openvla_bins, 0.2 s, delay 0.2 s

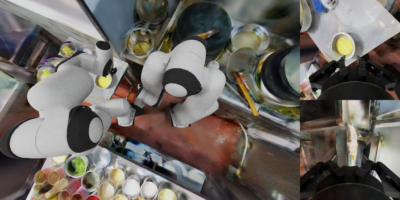R 51 -211 850, 44 -80 41, 9 -41 -91, 85. L -348 -207 790, -32 24 92, 88 -28 38, 41. Camera 864, -7 -12 -99

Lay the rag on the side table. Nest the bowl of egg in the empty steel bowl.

128 128 128 128 128 128 255 129 127 128 129 128 128 124
